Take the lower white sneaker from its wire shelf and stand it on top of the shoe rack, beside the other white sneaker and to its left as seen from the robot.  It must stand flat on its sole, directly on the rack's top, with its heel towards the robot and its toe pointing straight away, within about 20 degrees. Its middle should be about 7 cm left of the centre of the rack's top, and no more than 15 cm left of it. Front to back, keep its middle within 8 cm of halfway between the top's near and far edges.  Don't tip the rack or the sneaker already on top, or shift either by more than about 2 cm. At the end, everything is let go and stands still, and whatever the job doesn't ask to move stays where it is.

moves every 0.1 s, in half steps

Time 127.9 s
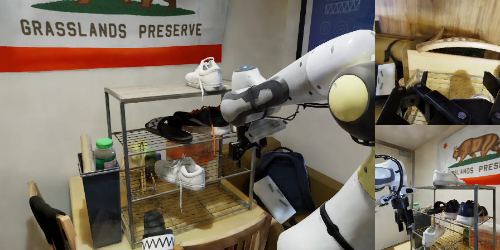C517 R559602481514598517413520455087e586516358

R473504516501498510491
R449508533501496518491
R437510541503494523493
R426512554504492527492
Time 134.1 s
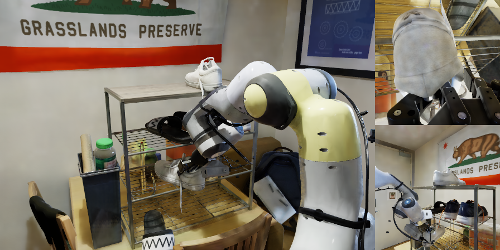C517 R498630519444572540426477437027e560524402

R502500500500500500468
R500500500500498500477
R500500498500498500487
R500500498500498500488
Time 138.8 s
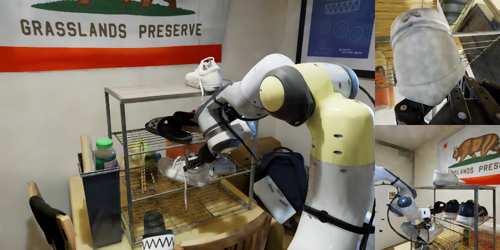C517 R502622514437567539429472436010e567520395

R544452407491506493490
R547448400491506493490
R548448394489506492490
R539458411491506495490
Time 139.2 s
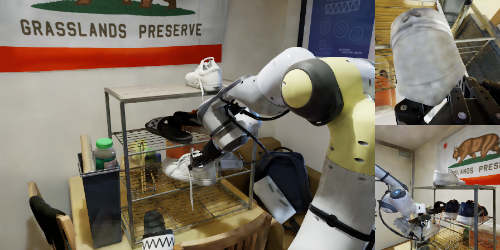C517 R507616503441572536427472438010e576516384

R541454409493506493490
R544452405493506493490
R538460419493506493490
R544450405493506493490
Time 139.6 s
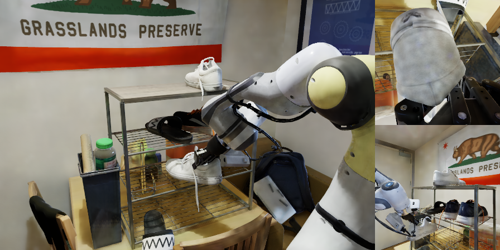C517 R511610494444575535425472439010e584515373

R550440392491506493490
R559424373489506490490
R567408360489508490490
R557428387493508493490
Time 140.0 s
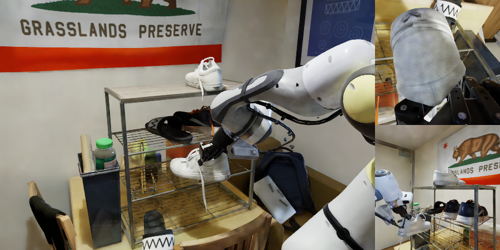C517 R517600481447579531424472441010e591517356

R559422387497510493490
R559418387497512493490
R559402387497514493490
R558382389499516496490
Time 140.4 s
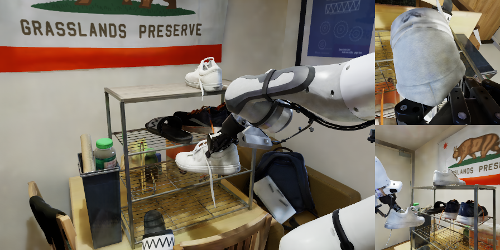C517 R522588469447580530423471443010e596523339

R553368401504518499490
R547360414508518501490
R534352436512520504490
R525348453514520504490
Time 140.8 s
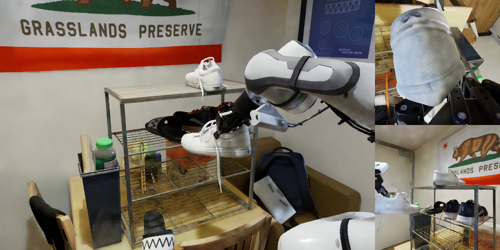C517 R527564455446576536422470445010e600535320

R511346477515522506490
R503346494515524506490
R487350518515526506490
R476354537513528506490
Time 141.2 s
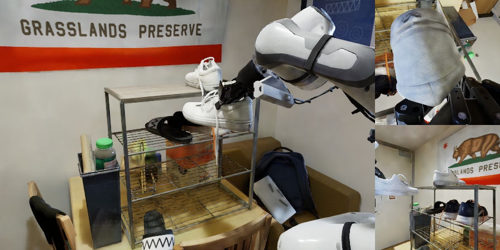C517 R526540453443568547420469448010e599539316

R462368567511528506490
R447378597512530504490
R443408615508526501490
R442434623504522499490
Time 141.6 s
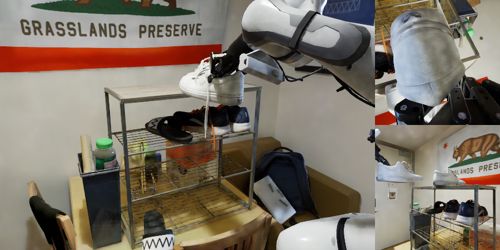C517 R520523460445562556417469454010e593533322

R446452622502520498490
R459466601500518498490
R460470597500516498490
R458472597502514498490
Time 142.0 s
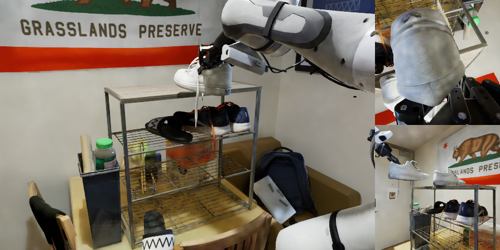C517 R513519473448563558415469457010e587525332

R453472602502514498490
R461478589502514498490
R458482595500512498490
R457484599500512498490
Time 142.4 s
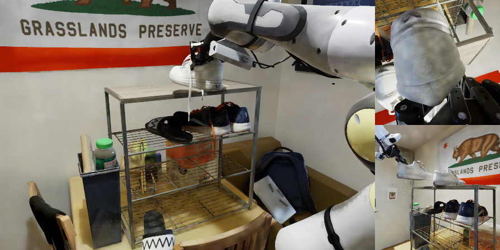C517 R508517483449563559414469459010e583520342

R452484606502510500490
R460484593502510500490
R458488597502510500490
R457490599500510498490
